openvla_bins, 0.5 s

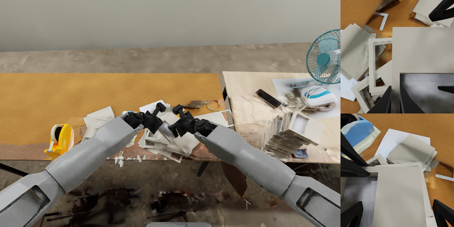R 27 45 862, -53 -10 84, 73 -57 39, 85. L -51 46 873, 48 6 87, 67 61 -41, 9. Base. Head 0 56. Camera 887, 0 -56 -83

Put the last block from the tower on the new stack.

130 128 130 128 129 128 245 130 129 127 127 129 128 0 128 128 128 128 128
